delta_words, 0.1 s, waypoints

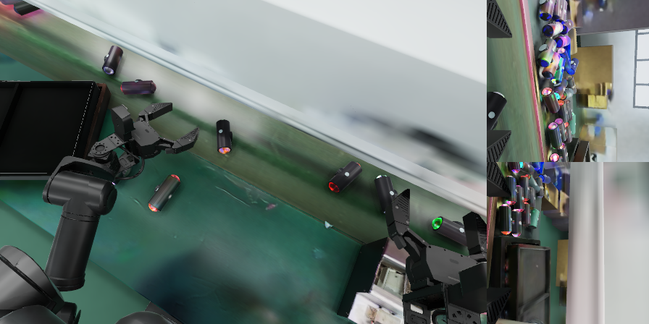R 350 488 151, 34 24 91, 94 2 -35, 108. L -149 655 435, 68 28 68, 71 -1 -70, 108. Camera 780, 0 91 41, 100 0 0

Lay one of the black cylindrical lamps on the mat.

R left 4 down 5 close 32
